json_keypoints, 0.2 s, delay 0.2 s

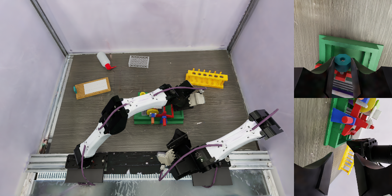R 97 -149 123, 75 43 -51, 44 26 86, 40. L 277 -185 82, 27 -46 -85, -96 -9 -25, 30. Camera -171 -29 950, 50 2 -87, -1 -100 -3
{"right": {"points": [7.1, -200.3, 184.7, 83.2, -156.9, 97.4, 109.8, -141.4, 149.0]}, "left": {"points": [244.5, -130.2, 183.6, 252.5, -187.2, 75.4, 300.7, -182.5, 88.0]}}

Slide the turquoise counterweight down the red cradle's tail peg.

{"right": {"points": [7.1, -200.4, 184.6, 83.3, -157.1, 97.3, 110.1, -141.6, 149.2]}, "left": {"points": [246.6, -129.0, 196.8, 260.4, -190.5, 93.2, 294.8, -187.0, 101.8]}}
